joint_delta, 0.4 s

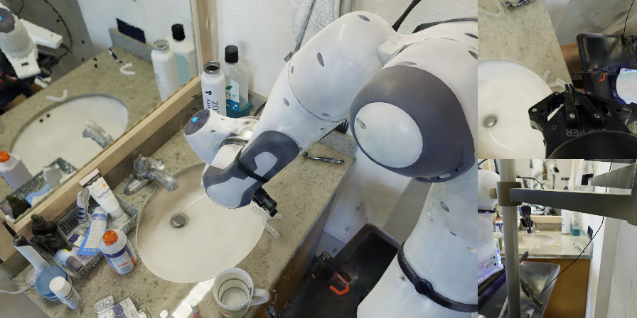R joints -12 9 12 -141 -25 124 -66, 367 -64 118, -38 -31 -87, -92 17 34, 7. Camera 56 347 942, 46 -44 -77, -69 -72 0

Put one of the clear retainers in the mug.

R510355531381605560248493
